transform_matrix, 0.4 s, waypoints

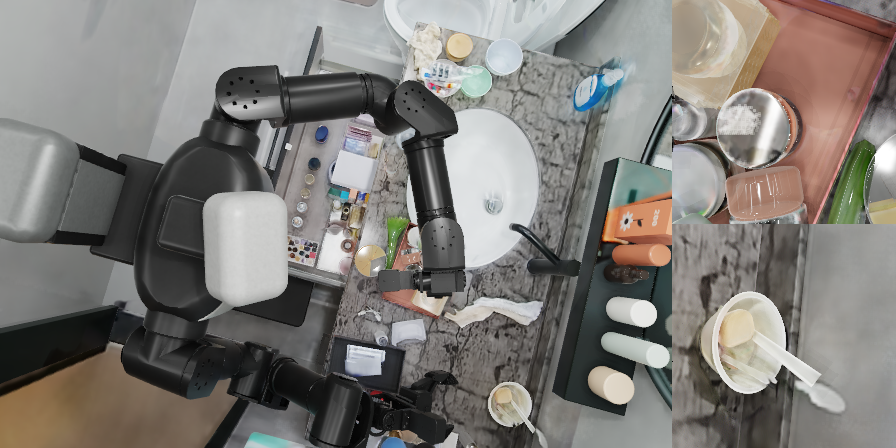R 596 -244 556, 82 9 -56, 13 -99 2, 92. L 486 32 487, 14 4 -99, -29 96 0, 18. Camera 234 12 1630, -2 7 -100, 97 26 0
right matrix: 0.553 0.129 0.823 0.596 0.091 -0.991 0.095 -0.244 0.828 0.022 -0.560 0.556; gripper: 0.092
left matrix: -0.946 -0.291 0.141 0.486 -0.289 0.957 0.040 0.032 -0.147 -0.003 -0.989 0.487; gripper: 0.018

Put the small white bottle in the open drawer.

left matrix: -0.946 -0.292 0.138 0.484 -0.289 0.956 0.042 0.034 -0.144 0.000 -0.990 0.560; gripper: 0.008
